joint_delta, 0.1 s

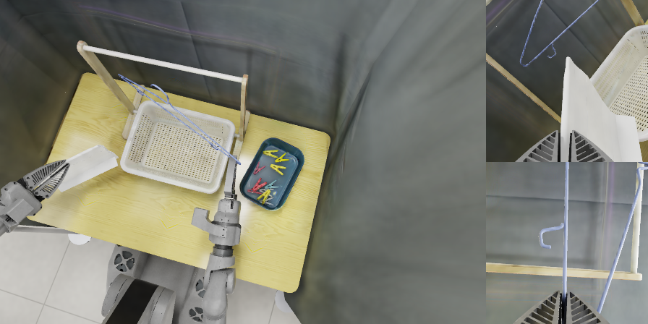R joints -86 -24 -8 -115 -77 -8 -21, 506 -202 293, 98 18 11, -12 5 99, 3. L joints 132 32 -29 -151 8 5 -4, 350 260 293, 88 -24 -41, -46 -64 -62, 9. Camera 299 -293 1247, 21 6 -97, 29 -96 0

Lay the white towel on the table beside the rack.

R525579451519464428496497 L422507565452498669528491
